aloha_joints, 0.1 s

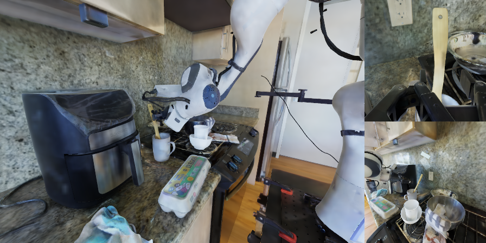R joints 23 14 -18 -127 -136 148 -26, 682 10 219, 88 -31 -37, -33 -94 0, 50. Camera 218 524 385, 53 -81 -26, -84 -55 1
[0.407, 0.244, -0.322, -2.208, -2.382, 2.587, -0.455, 0.56]

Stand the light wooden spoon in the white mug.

[0.428, 0.168, -0.323, -2.291, -2.338, 2.547, -0.511, 0.56]
